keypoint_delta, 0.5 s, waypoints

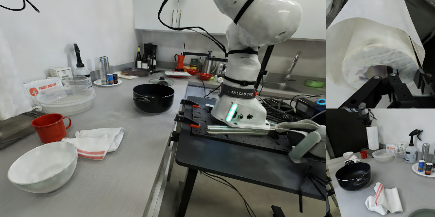R -564 -1 391, -40 91 -15, 29 -3 -96, 28. Camera 355, 3 45 89, 100 -7 0

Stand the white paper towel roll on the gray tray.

R483579481500500498499503507
